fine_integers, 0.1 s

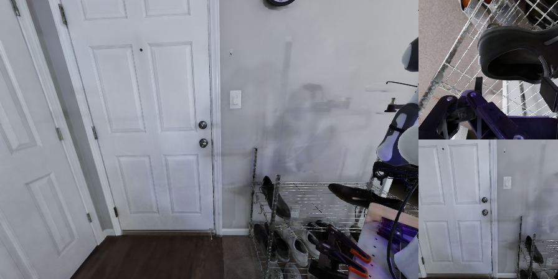R 74 -566 18, -12 -26 -96, 99 -9 -10, 68. Camera 144 553 473, 79 -55 -27, -58 -81 -4
7357,-56578,1767,22001,20415,-4138,6816

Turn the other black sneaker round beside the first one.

7479,-57973,1185,22703,19584,-4039,6847
